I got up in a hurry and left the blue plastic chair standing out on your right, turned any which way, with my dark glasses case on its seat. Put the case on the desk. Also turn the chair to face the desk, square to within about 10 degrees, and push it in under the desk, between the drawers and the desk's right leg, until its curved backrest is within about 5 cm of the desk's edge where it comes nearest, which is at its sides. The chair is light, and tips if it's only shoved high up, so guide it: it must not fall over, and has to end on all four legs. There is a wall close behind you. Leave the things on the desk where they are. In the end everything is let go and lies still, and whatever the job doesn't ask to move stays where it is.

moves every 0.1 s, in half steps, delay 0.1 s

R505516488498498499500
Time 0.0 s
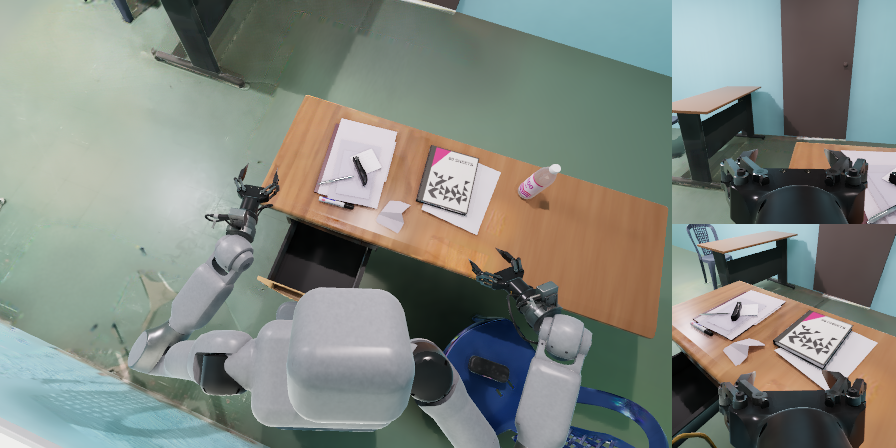C572 R605757312468556576593502538088e598728170 L445752379514522596599502485088e380767240

R509534477495496495500
R520562456490494492500e491448480
R524580440487490489500e490440478
R533600419482488486500
R535604412484486486500
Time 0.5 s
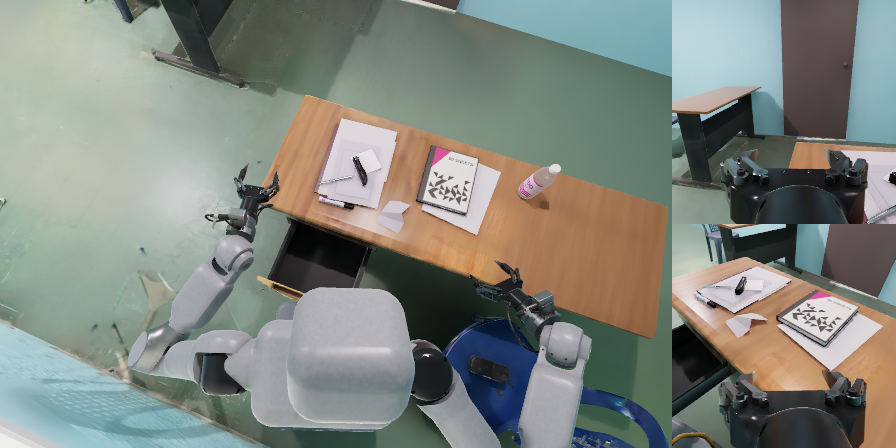C572 R608770303467564570590497544088e597720167 L445752379514522596599502485088e380767240

R540606407482486486500
R539604405482484486500
R542602407483484484500
R544604406481484484500
R546602407482482486500
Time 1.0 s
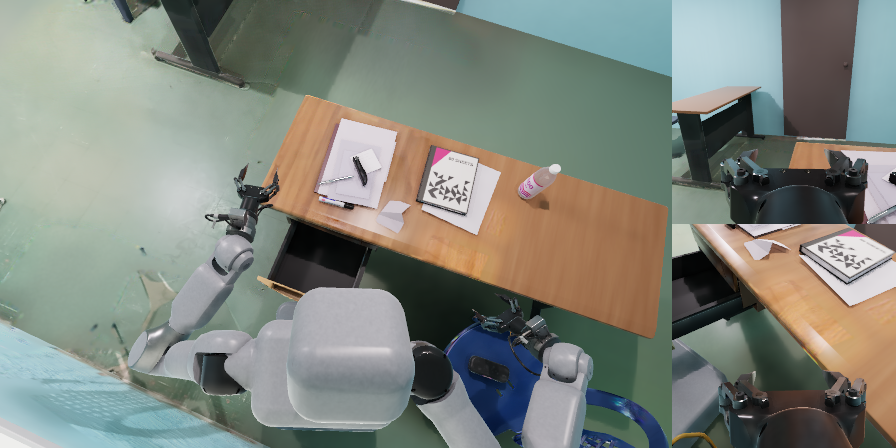C572 R618797280468578555580491559088e595714165 L445752379514522596599502485088e380767240

R549602411484480486500
R553602410484480486500
R554602412484478486500
R558600415484476486500
R560598414484476486500
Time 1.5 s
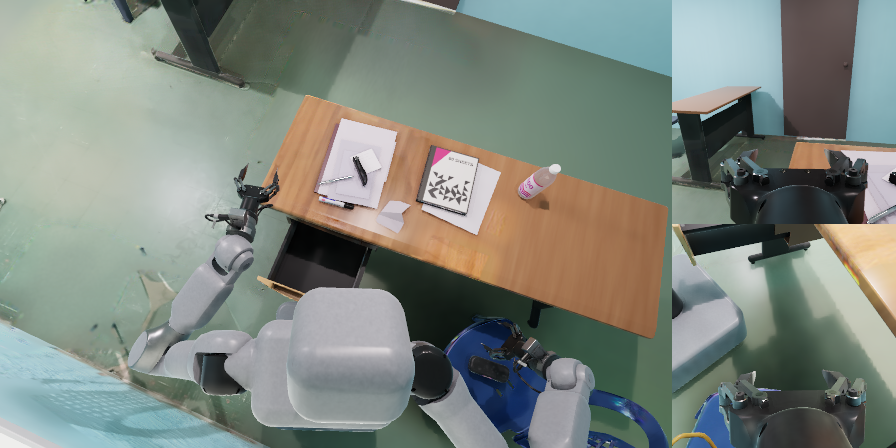C572 R631823257471589536565490576088e600713169 L445752379514522596599502485088e380767240

R564592411484474486500
R565590409482474486500
R569582406482472486500
R568576402482472488500
R548580423485480491500
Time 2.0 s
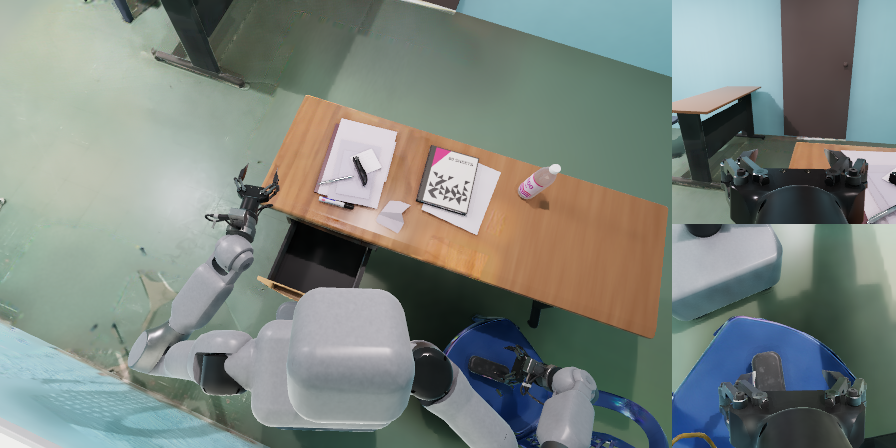C572 R647845234476596515541496591088e609718177 L445752379514522596599502485088e380767240

R526586448488486495500
R505570478496494499500
R495554495
R496530499e510508514
R498510501e511494510
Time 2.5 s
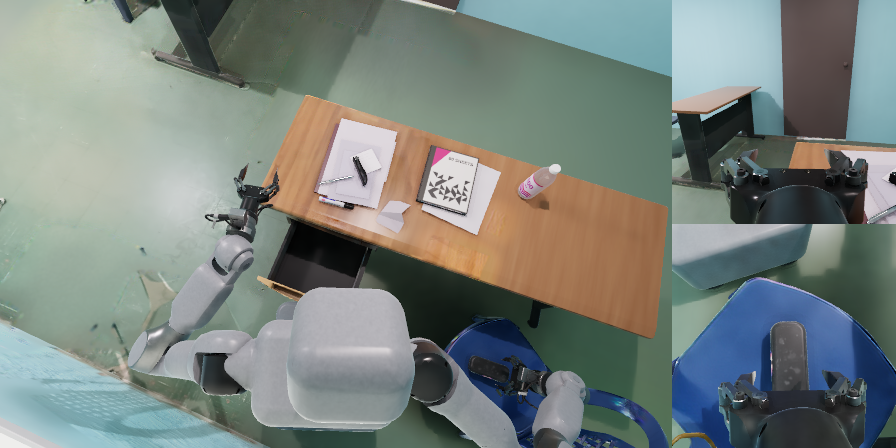C572 R650862226478597508533500595088e612726183 L445752379514522596599502485088e380767240

R503500497
hold
R501500496
hold
hold
hold
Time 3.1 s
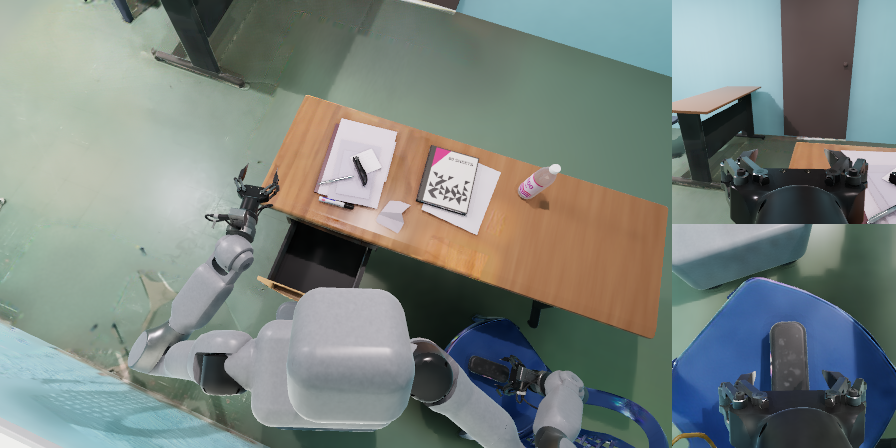C572 R651863226478597507533500595088e613727185 L445752379514522596599502485088e380767240

hold
R501518502
R503536503500498500500
R503548510
R503552512
R498546509e509526529
R496538507e510518524
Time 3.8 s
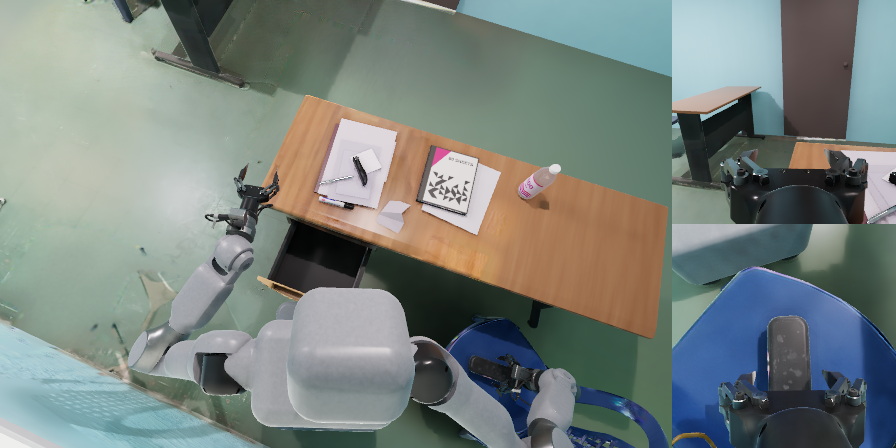C572 R651873226478597507532500595088e614734189 L445752379514522596599502485088e380767240

R494532502
R493532506
R497520505500498500460
R499506504500498500460
R501500504500500500460
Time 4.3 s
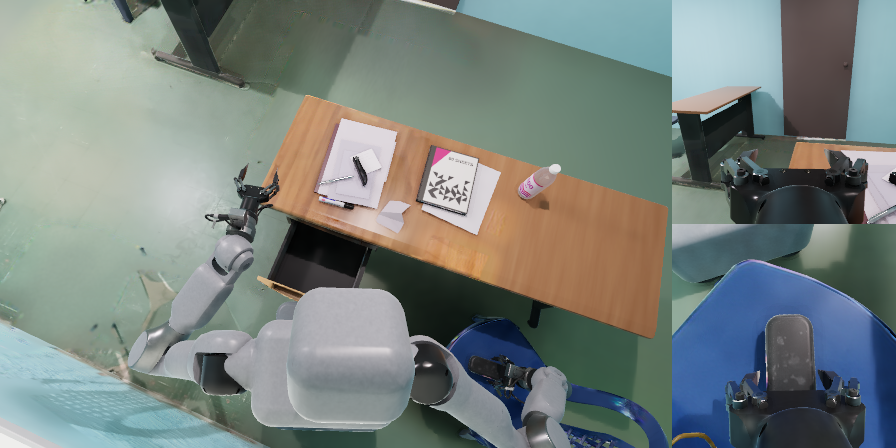C572 R650880226478597506532501595070e614738192 L445752379514522596599502485088e380767240

R499500504500500500460
R500500506502498499460
R500498506502498499460
R500484508
R500468508
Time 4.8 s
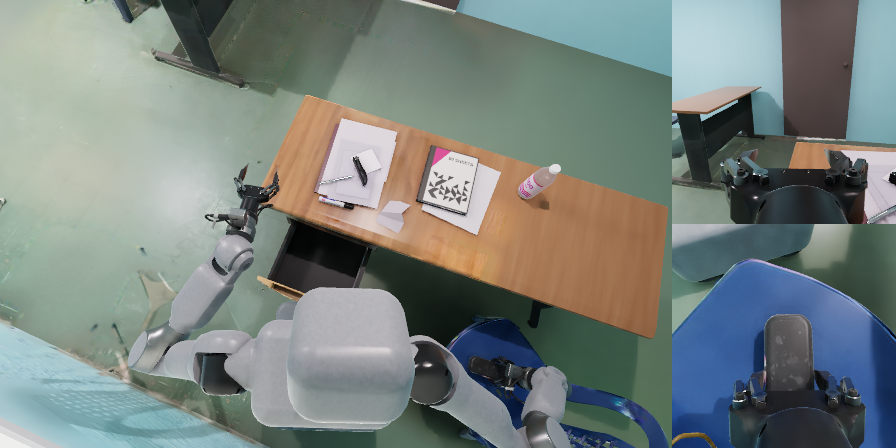C572 R649880227478597507531501595063e614737192 L445752379514522596599502485088e380767240

R501446510e519440495
R497434513e521426493
R496444509
R494456508
R497476505
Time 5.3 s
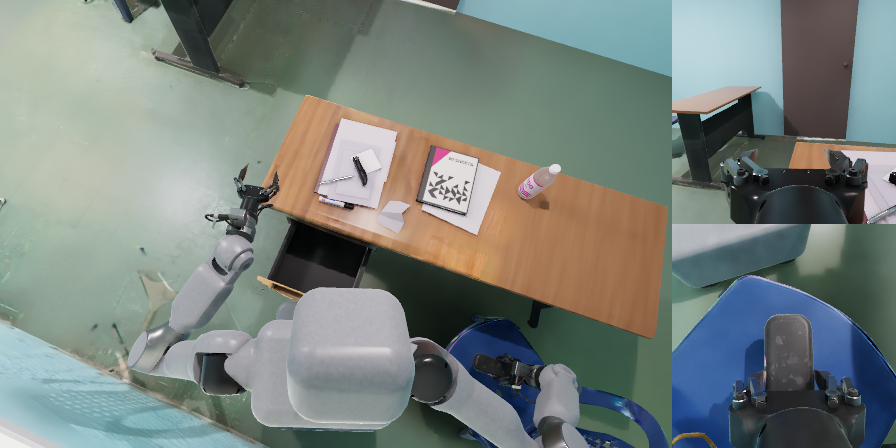C572 R650867229479597507531500595063e618725190 L445752379514522596599502485088e380767240

R499492504
hold
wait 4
R507486511500504500490
R513472519499508498490
R520446538499514498490
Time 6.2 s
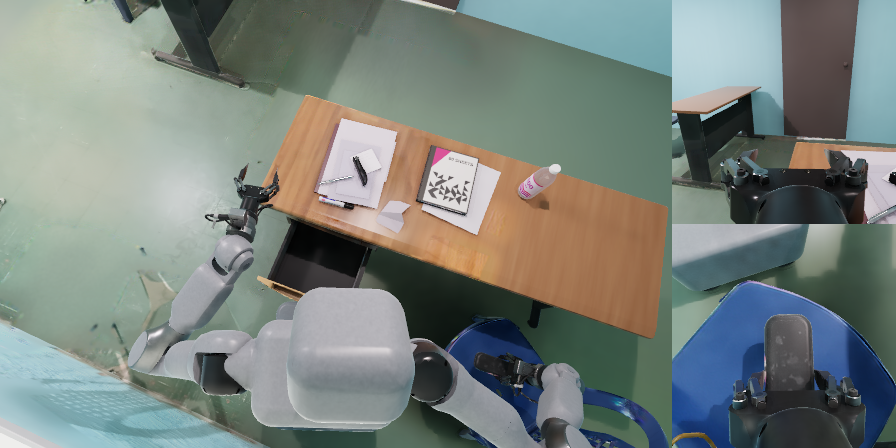C572 R650863231479597507533501594063e618721190 L445752379514522596599502485088e380767240

R519428549500520500490
R521406559502522499490
R519392559500524500490
R519382557501526502490
R516380556501524502490
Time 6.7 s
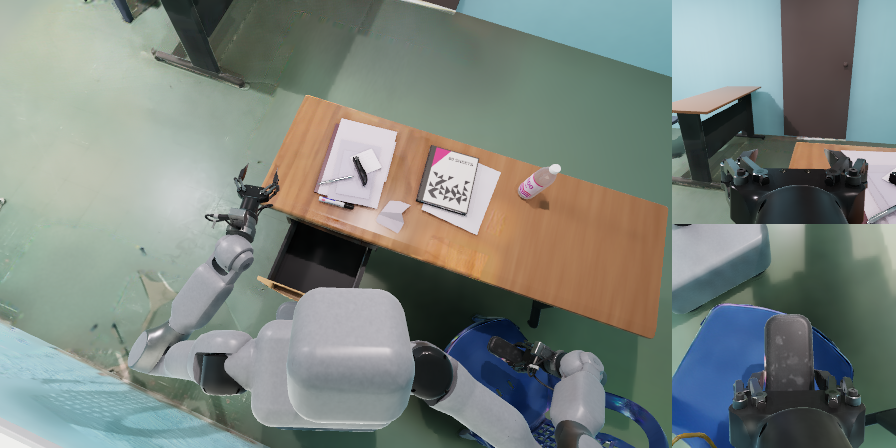C572 R656841244480598510552501585063e618711187 L445752379514522596599502485088e380767240

R520382553501522502490
R518382555502522501490
R521382559502522499490
R520384561502520499490
R518392576504520499490
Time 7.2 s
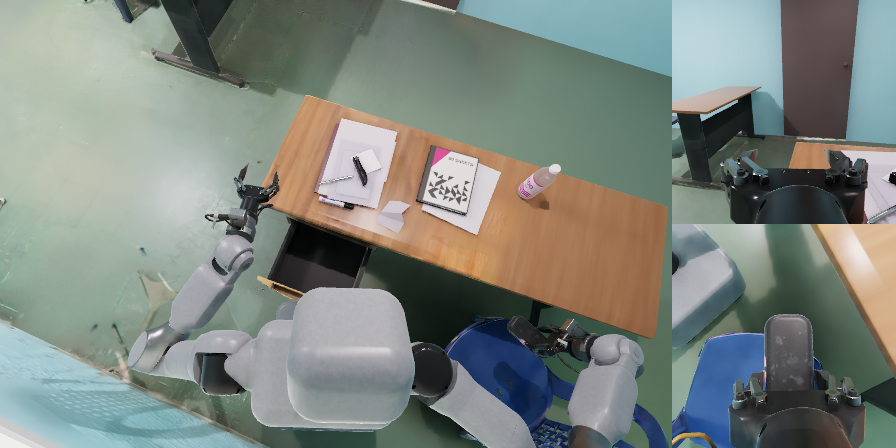C572 R660810257481597514569503572063e616705185 L445752379514522596599502485088e380767240

R518400584504520499490
R514418602504520499490
R515434614504520499490
R511464623502518499490e542496574
R512486627502518499490e543500586
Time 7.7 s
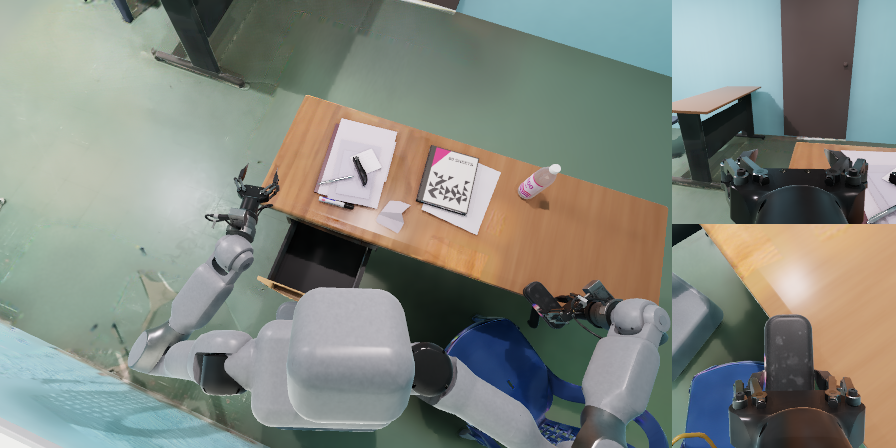C572 R664789282485597520582501557063e622704195 L445752379514522596599502485088e380767240

R509516613498514499490
R510534603497512497490
R510546572498508499490
R512546546
R516542521
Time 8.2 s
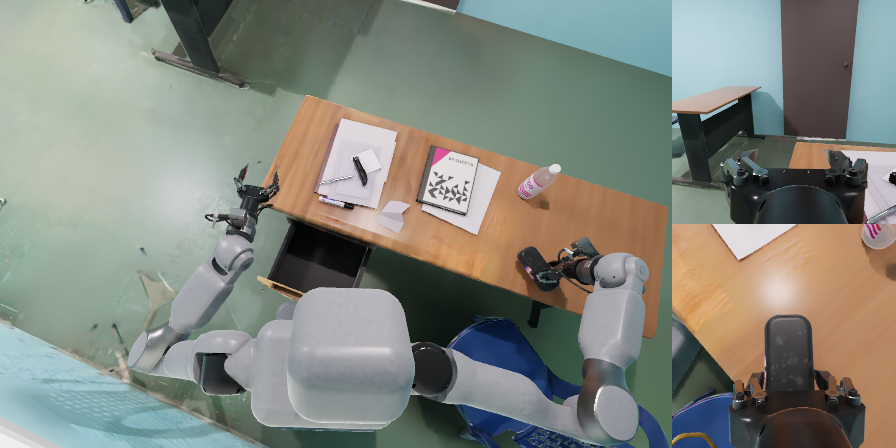C572 R665795308488597520587501549063e631705215 L445752379514522596599502485088e380767240

R512536515
R508528508
R507524502
R506514498499500498525
R503506497499500498525
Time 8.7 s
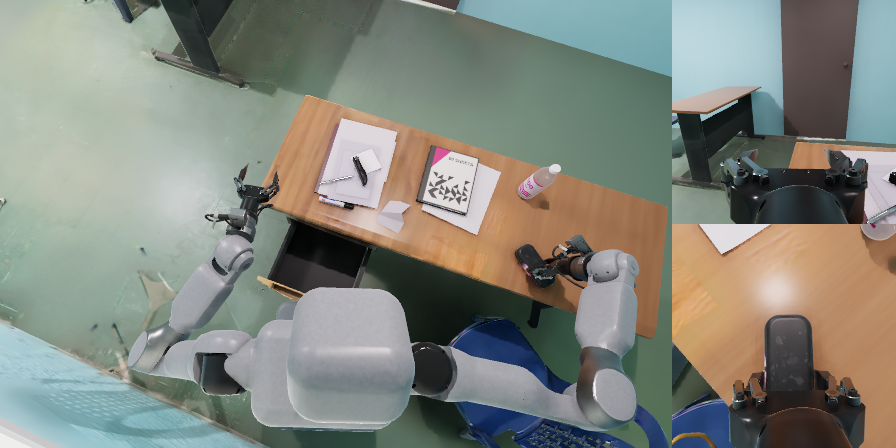C572 R667803312488597520587500549064e632705221 L445752379514522596599502485088e380767240

R502502499500500500522
R501502498500500500507
R503500497
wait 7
R500482494
R501464487
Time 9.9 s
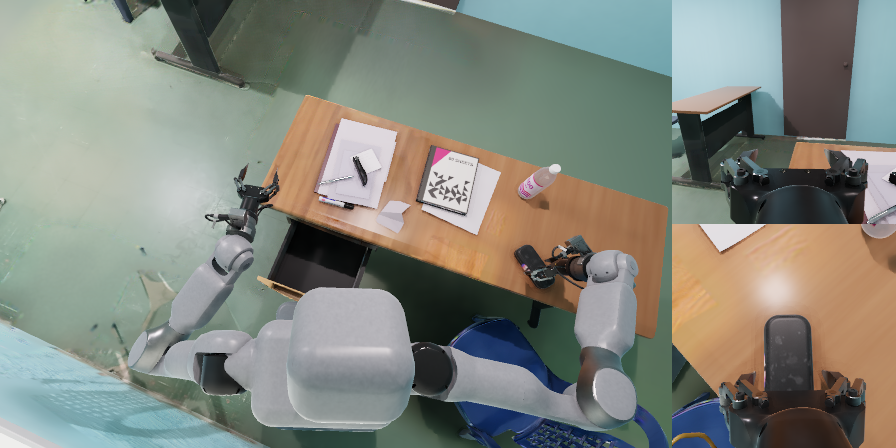C572 R667803311489597520587500549087e631705219 L445752379514522596599502485088e380767240

R503438472504504501500
R502422458506508500500
R507438422513522503500
R504462396519530503500
R495506377516534504486
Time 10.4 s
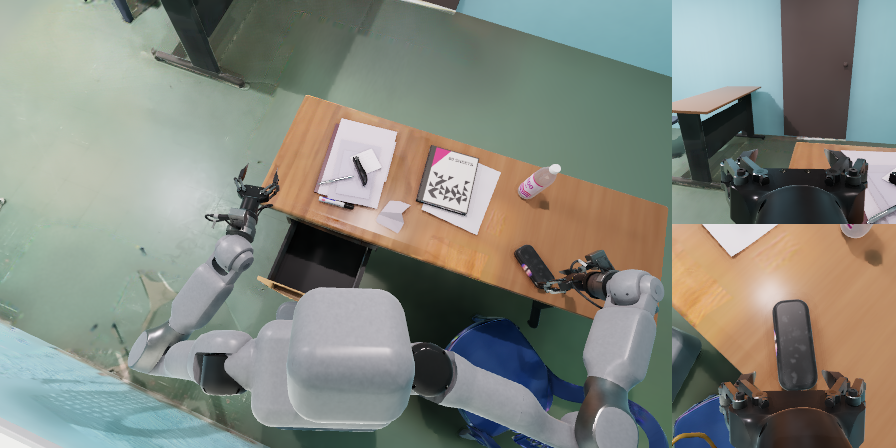C572 R669789297490596527592499538087e626705203 L445752379514522596599502485088e380767240

R477540386512532505486
R459566399508530508475
R457578406506530509483
R449588416504530507475e435512434
R447592423504530507483e438506444
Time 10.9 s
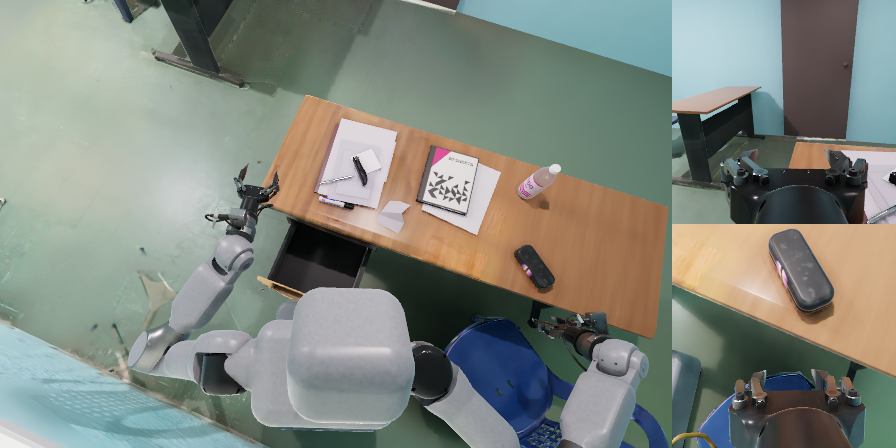C572 R664802268496592538600501508058e607712175 L445752379514522596599502485088e380767240

R440596420500528508475
R439596423500530508482
R435594432500532508475
R433592433500532508482e435522465
R430590436500534506475e436514469
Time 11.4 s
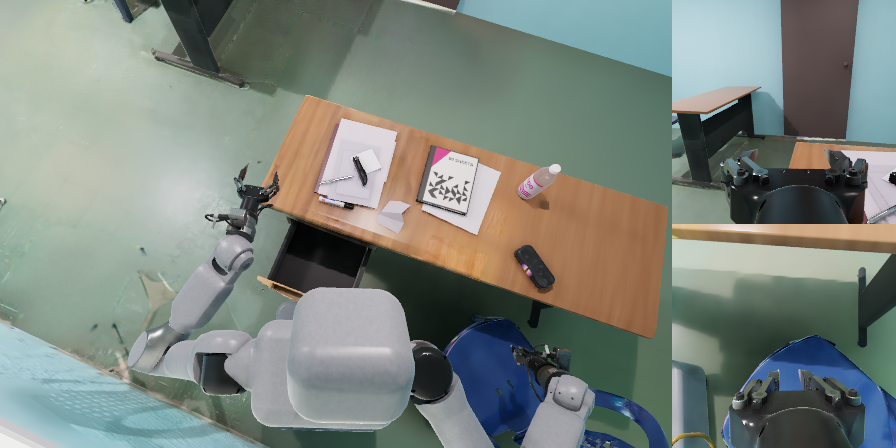C572 R651827246502592538598506479021e588718162 L445752379514522596599502485088e380767240

R428590428497536505483
R422588431497538505493
R421586436497540505500e424526478
R418582439497542503500e428518484
R416580433494542502500
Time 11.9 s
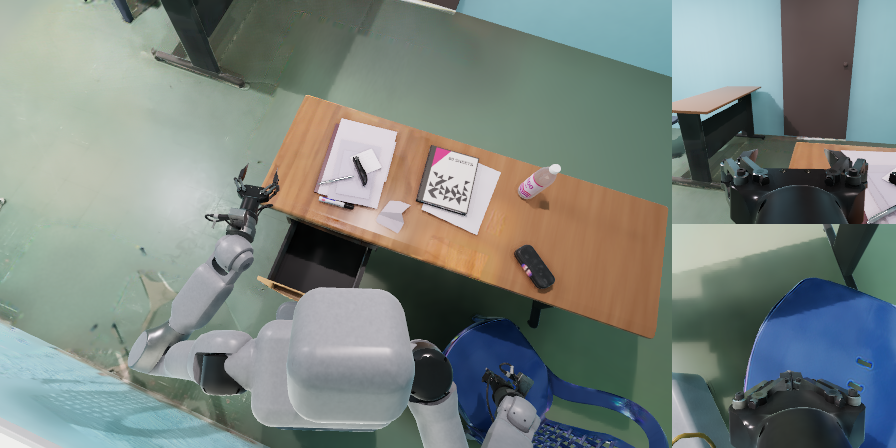C572 R633850227513594533583507445000e568725155 L445752379514522596599502485088e380767240

R411576436492544502500
R411572443492544502500e419530498
R415562452493538504500e442514500
R422554452490532503500
R442538467494524502500
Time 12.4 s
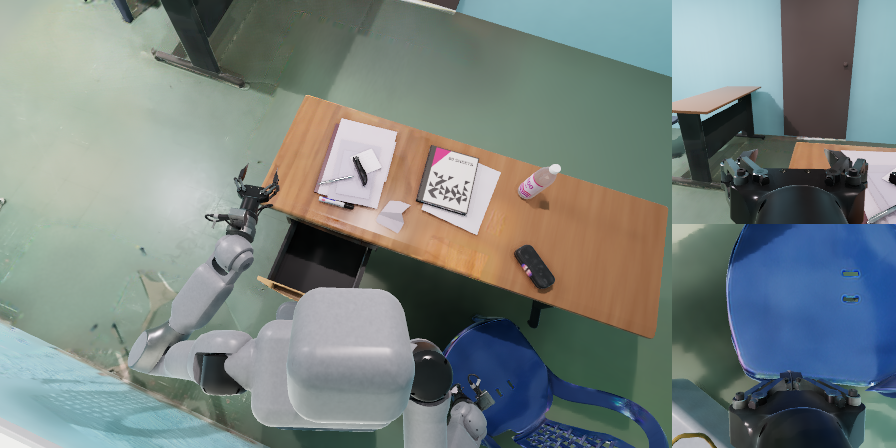C572 R612869209522596517557502418000e549732153 L445752379514522596599502485088e380767240

R454528481497518503500e496498499
R485512489498508501500e514490496
R492504494
R501498496
hold
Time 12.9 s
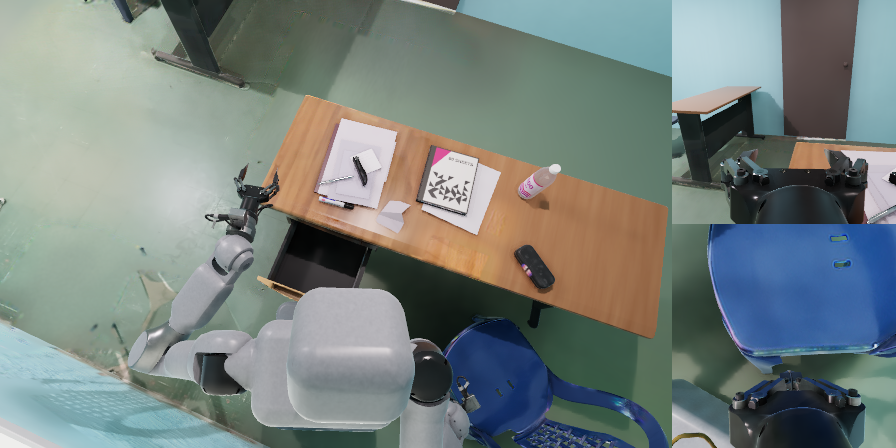C572 R604874205522597513548501412000e545733154 L445752379514522596599502485088e380767240

hold
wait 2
R502518501
R502538501
R501568504e549534514
R501586502e563544521
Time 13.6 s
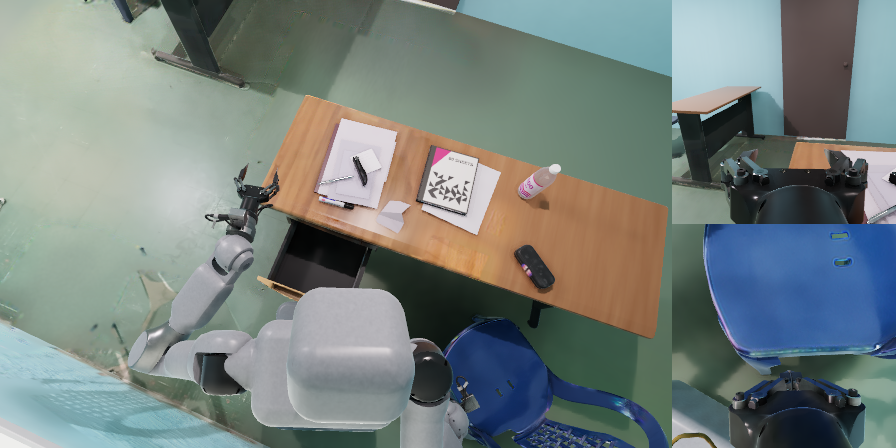C572 R605878205523596513548501412000e547736155 L445752379514522596599502485088e380767240

R506590500
R506588500
R521564515500502500500e553542530
R526542522502504499500e562526525
R524520543508506500500
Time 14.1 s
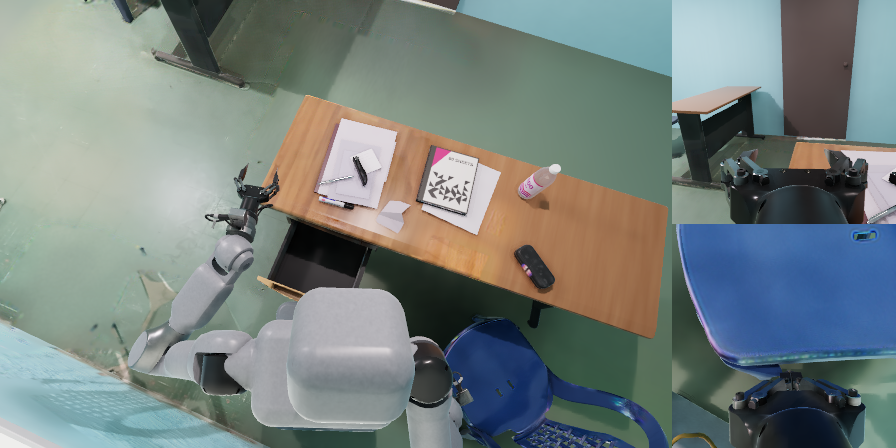C572 R609897207523596513547501412000e559748161 L445752379514522596599502485088e380767240

R517508566516512500500
R520498600527518499500
R524496618530520496500e511528520
R530496614522522496500e521532526
R530496606512520499500
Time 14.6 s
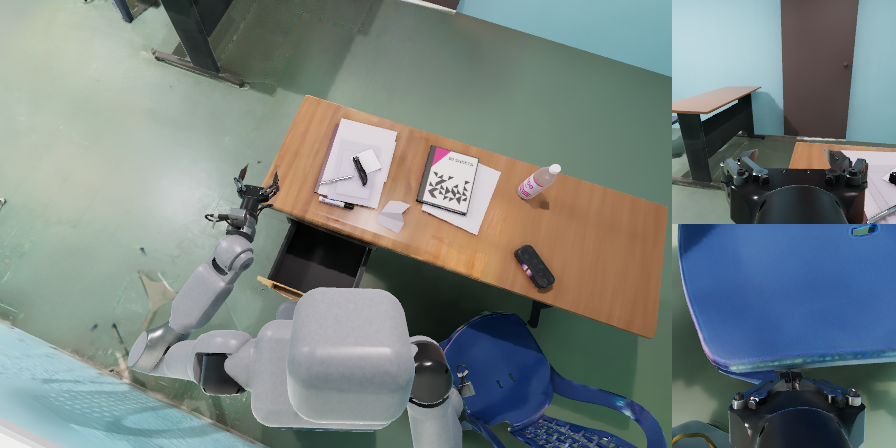C572 R612899223526594523534514407000e562754166 L445752379514522596599502485088e380767240

R531494610512520499500
R533492618512520499500
R532492616510520499500e526544545
R533492613510520499500e533540547
R535492613512518499500
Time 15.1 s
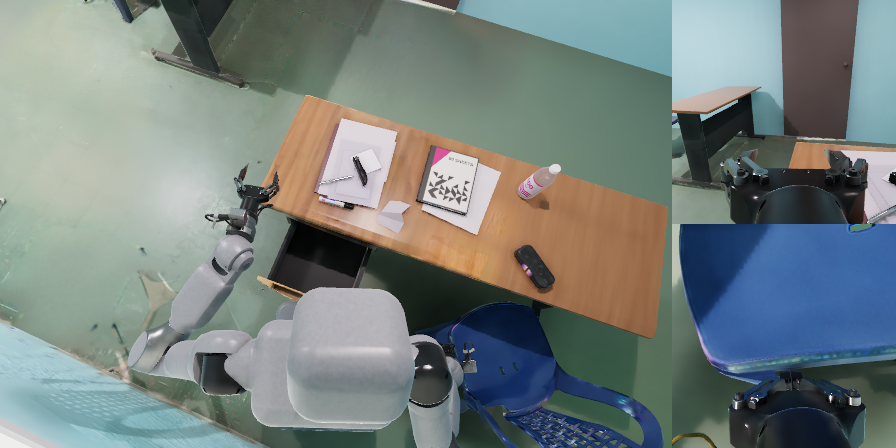C572 R619900245530593523516519403000e565764175 L445752379514522596599502485088e380767240

R535494611512520499500
R539494603512522499500
R544494604514522498500e521540559
R546494598514520498500e526534559
R547494593512518497500
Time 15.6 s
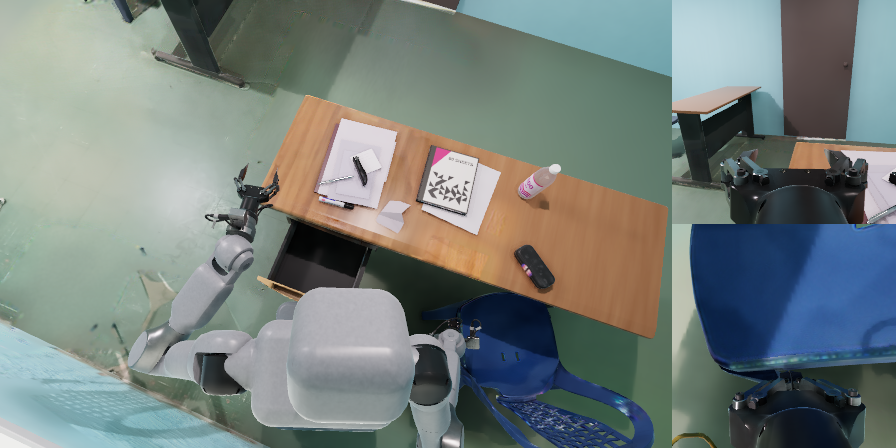C572 R627899269534590526498528404000e568775187 L445752379514522596599502485088e380767240

R540496574510516497500
R534494561510512499500
R521494534506506498500
R512492515e512500507
R508494508e511496501
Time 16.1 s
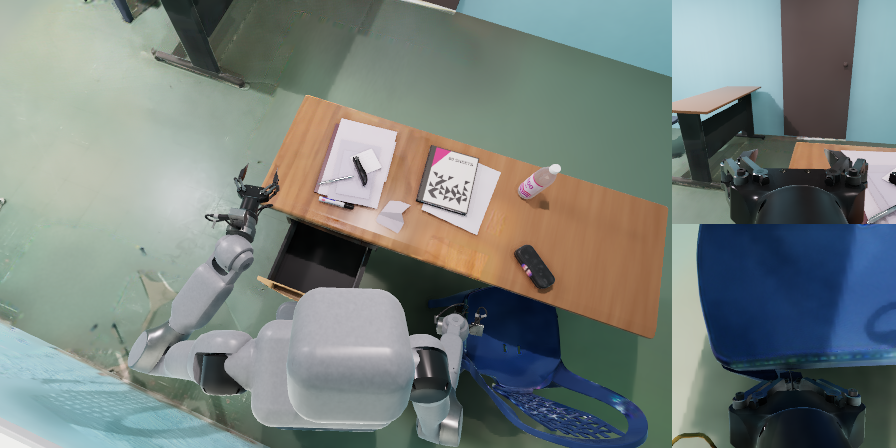C572 R633899282537589527489533406000e570780197 L445752379514522596599502485088e380767240

R508494508
R508494508
R508494508
R508494508
R506496507
R505496505
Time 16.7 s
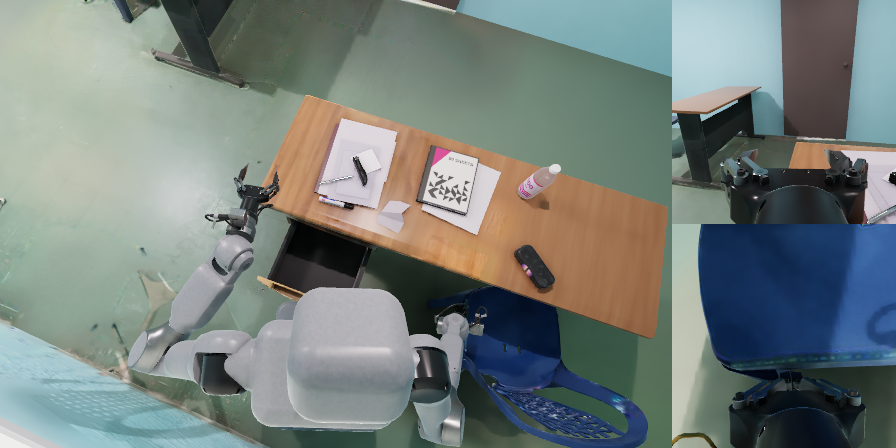C572 R634899282538588527489534406000e571780197 L445752379514522596599502485088e380767240

R503496503
R503498503
R503498503
R490488492
R474480480
R450472457501500502500
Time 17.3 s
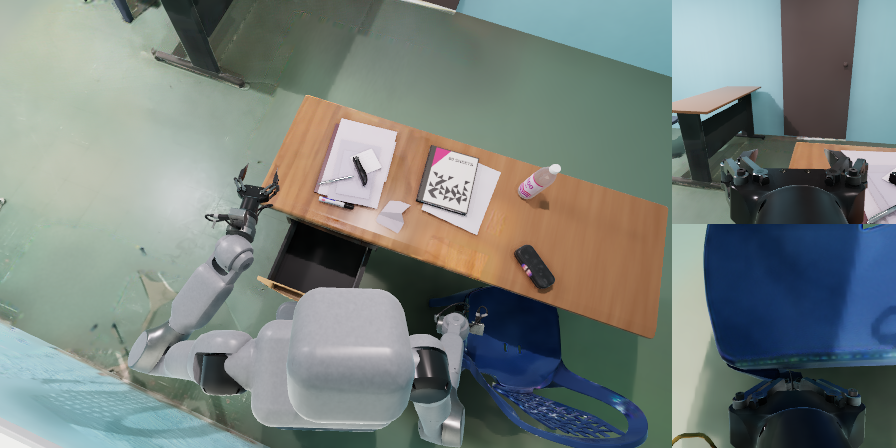C572 R634897283539588528489535407000e570779195 L445752379514522596599502485088e380767240

R427470442501500502500
R407486421510500497500e463446413
R398502409517500495500e457438412
R400506375512494497500
R416492369509490496500
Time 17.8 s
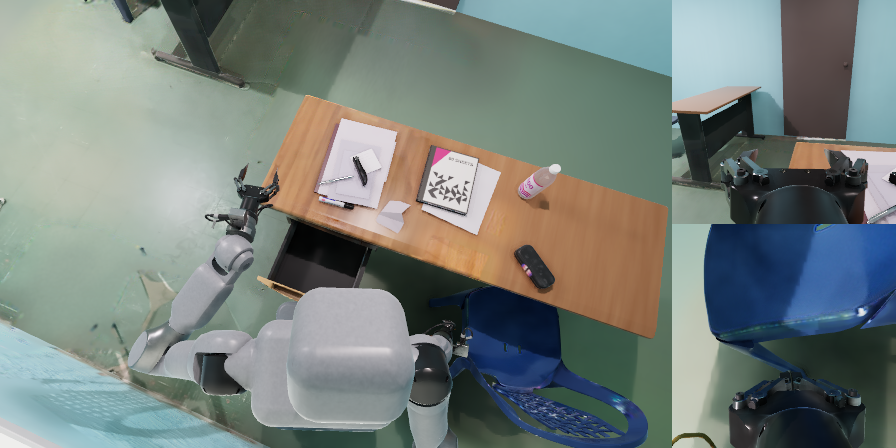C572 R618890268543582538491545411000e563767177 L445752379514522596599502485088e380767240

R445472366505486495500e498402420
R454464363501484498500e523392428
R473452364499478498500
R479450365498476499500
R496444367493472498514e548382463
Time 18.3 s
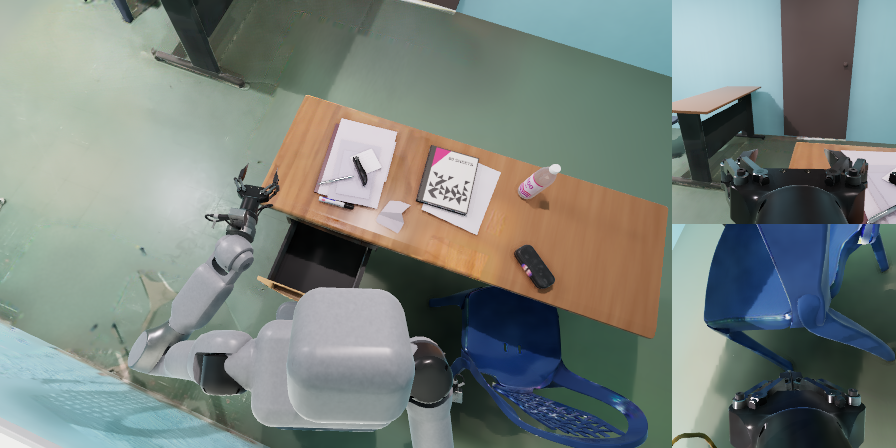C572 R608880238541576550508552415000e562743160 L445752379514522596599502485088e380767240

R512438371491470498513e562382476
R529440373489468497524
R541444372486468493516
R568452381486466487523
R583458390485466483516
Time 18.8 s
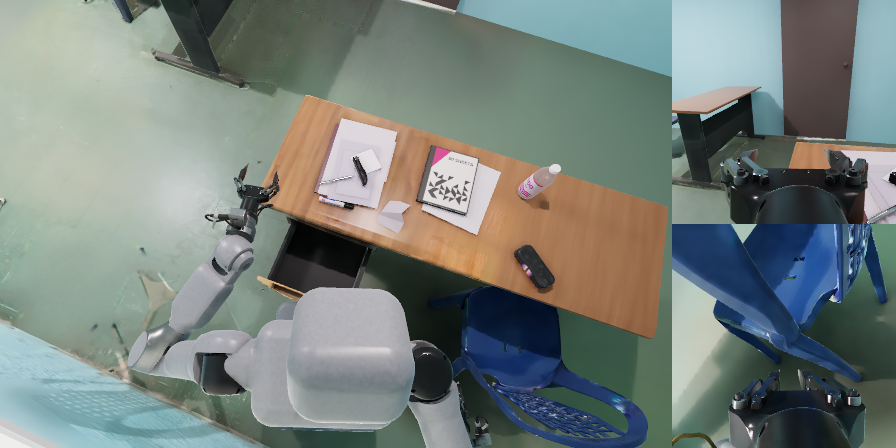C572 R616863211529576557537546419027e574719155 L445752379514522596599502485088e380767240

R600472398485468475523
R607482404488468470516
R606500415491470467509
R606512423490470463500
R596528432490472463500
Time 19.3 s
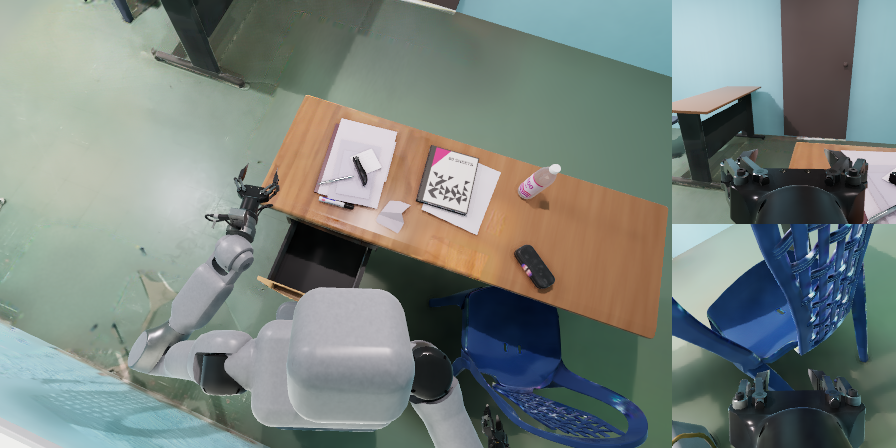C572 R642856193530572562571527435052e583720160 L445752379514522596599502485088e380767240

R589538438491472465500e507620542
R591534460492478469500e512622553
R605520481494486470500
R576520515495494483500
R545528538497504495500
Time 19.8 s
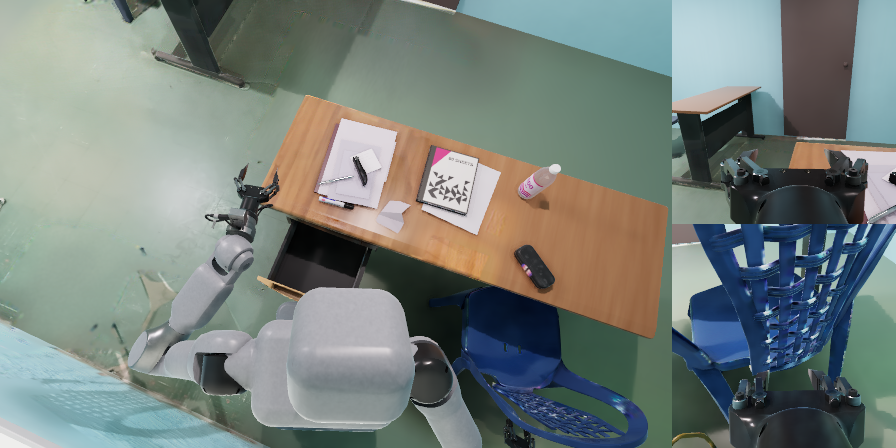C572 R666862190535565568589502454052e588745171 L445752379514522596599502485088e380767240

R513528544
R506524546
R499516546
R492512548e488490485
R486504572e485486481
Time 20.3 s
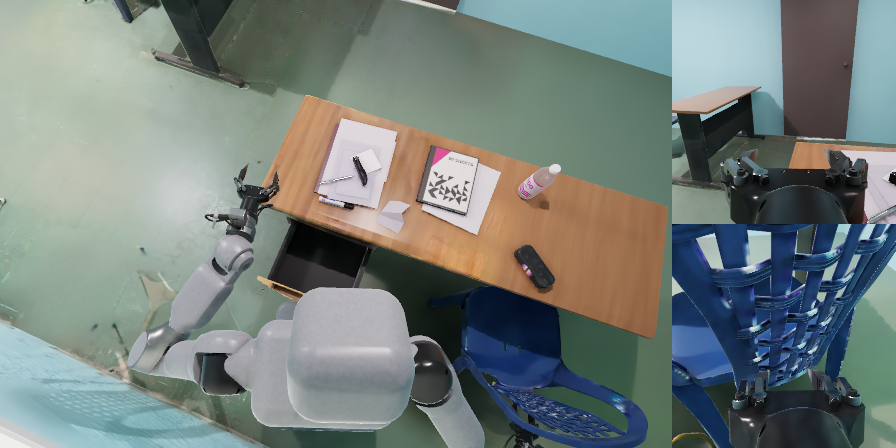C572 R671867199537566565588499452052e591747174 L445752379514522596599502485088e380767240

R488498588
R487496592
R486496588
R485498586
R485500585
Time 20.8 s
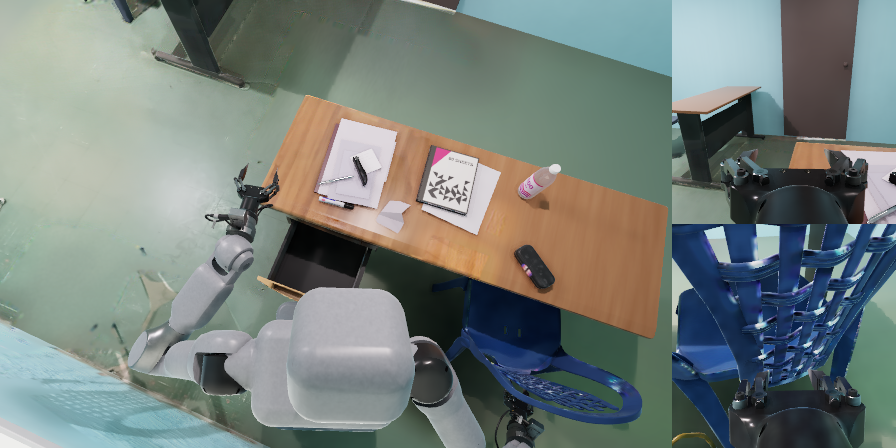C572 R670867218537566565587499451052e590743171 L445752379514522596599502485088e380767240

R485500586e498502501
R489498585e499506502
R493496586
R494496590
R495496594
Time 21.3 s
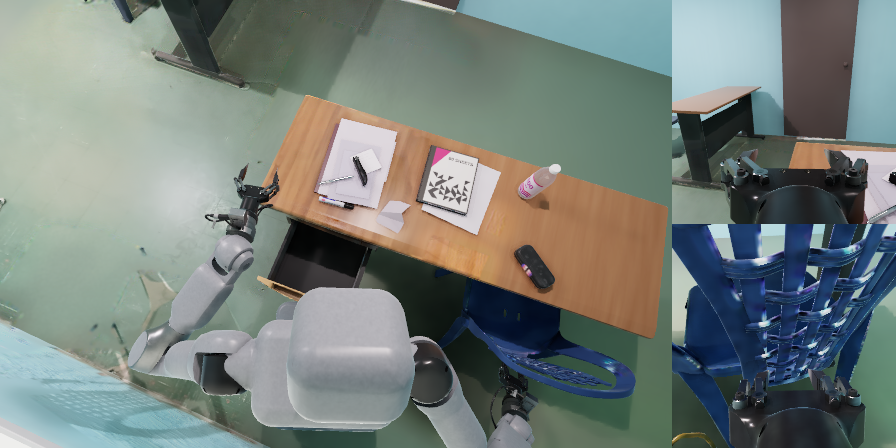C572 R668868236537567565587499452052e592743172 L445752379514522596599502485088e380767240

R495496592
R496498588
R497500585
R498498573
R499498560502496499500
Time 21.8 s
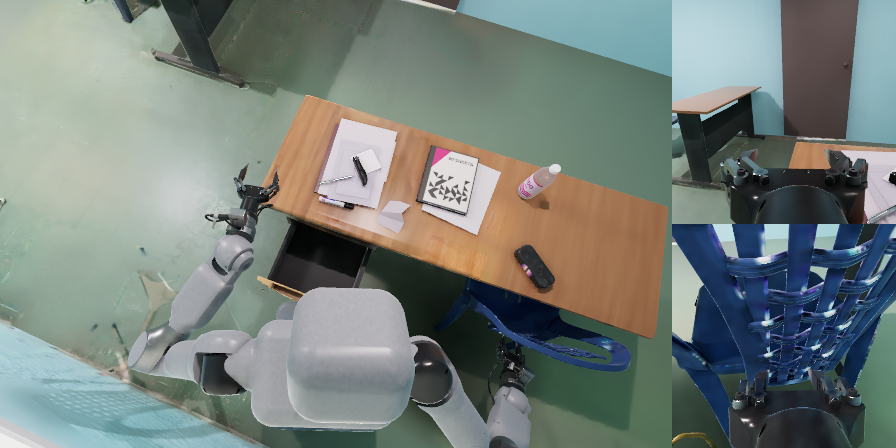C572 R669867256536566566588500452052e595745176 L445752379514522596599502485088e380767240

R496500532
R496502509
R498504499
R497504497
R497504497
